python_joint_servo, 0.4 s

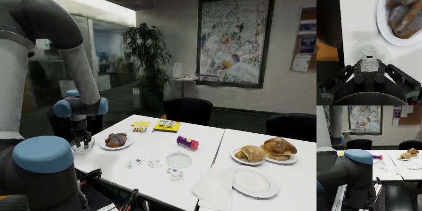R joints -144 -62 121 -148 -90 24, 328 400 34, -1 -1 -100, 21 -98 0, 47. Camera -164 -453 512, 79 55 -28, 57 -82 -2
arm.servo_j([-2.520, -1.088, 2.110, -2.585, -1.571, 0.410])
arm.gripper.move(0.047)

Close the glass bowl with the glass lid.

arm.servo_j([-2.520, -1.158, 2.103, -2.513, -1.570, 0.410])
